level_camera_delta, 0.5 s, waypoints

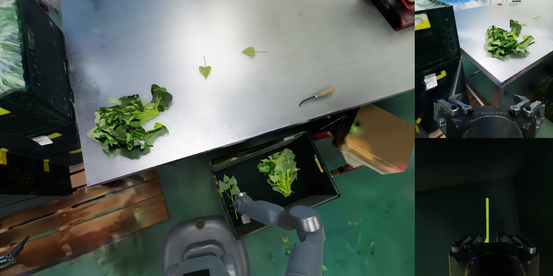R 205 1385 -67, -3 99 -11, -98 -5 -20, 24. L -610 738 -103, 26 61 75, 94 3 -34, 101. Camera 899, 2 96 28, 100 -2 0

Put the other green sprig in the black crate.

R502507499500500500501
